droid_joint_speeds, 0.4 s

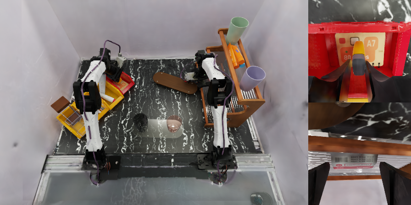R joints 5 147 134 -71 11 -99, 526 -331 32, 11 -19 -98, 97 23 7, 88. L joints -1 133 116 -51 16 34, 518 263 66, 37 -30 -88, -63 -78 0, 20. Camera -176 2 947, 50 2 -86, 0 -100 -2

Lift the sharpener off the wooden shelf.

[0.00, 0.00, -0.01, 0.00, 0.00, 0.00, 0.02, 0.00, 0.00, 0.00, 0.00, 0.00, 0.00, 1.00]
